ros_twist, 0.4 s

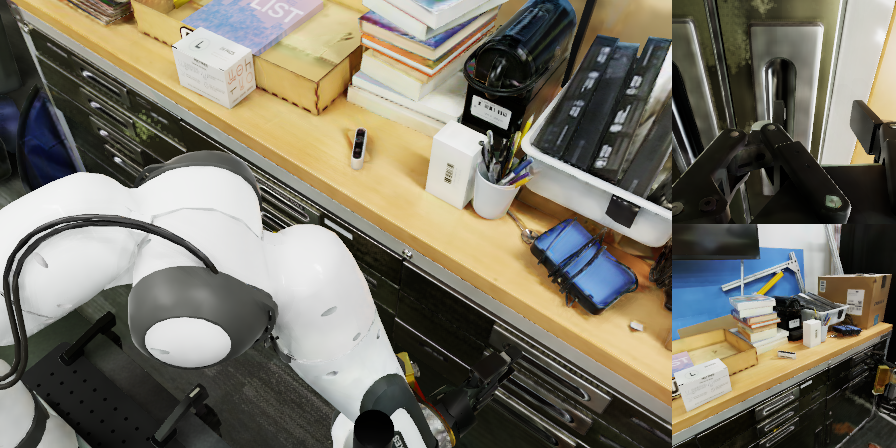R 581 -422 252, 99 -17 0, 0 -1 100, 49. Camera 37 -542 1157, 48 43 -76, 66 -75 0

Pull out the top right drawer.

twist: {linear: {x: 0.001, y: 0.002, z: 0.000}, angular: {x: 0.00, y: 0.00, z: 0.00}}
gripper: {position: 0.050}
